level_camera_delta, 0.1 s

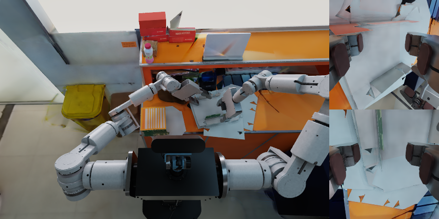R 369 1183 599, -3 98 21, -9 -21 97, 101. L 262 1219 723, 66 75 8, 74 -67 8, 100. Camera 1280, -2 88 47, 100 2 0

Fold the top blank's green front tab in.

R488501496500500500499 L500500500500500500502
